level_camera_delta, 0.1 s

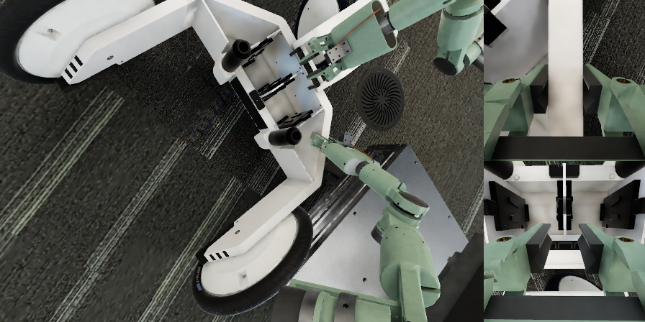R 373 550 217, -19 97 -13, -56 0 83, 29. L 468 627 42, 7 91 42, 98 0 -18, 27. Camera 873, 33 94 -4, 95 -33 0

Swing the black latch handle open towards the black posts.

R501502501500500499501 L500500500500500500473
